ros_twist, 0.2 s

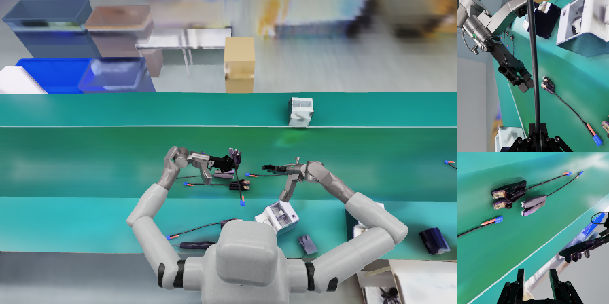R 488 -121 249, 41 63 -66, -4 73 68, 34. L 484 28 281, -3 -95 -31, -38 30 -88, 6. Camera -103 25 1312, 54 4 -84, 2 -100 -3

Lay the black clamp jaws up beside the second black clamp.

right_twist: {linear: {x: -0.044, y: 0.131, z: 0.076}, angular: {x: 0.64, y: 0.78, z: 0.01}}
right_gripper: {position: 0.034}
left_twist: {linear: {x: 0.003, y: -0.007, z: 0.002}, angular: {x: -0.02, y: -0.02, z: -0.02}}
left_gripper: {position: 0.000}
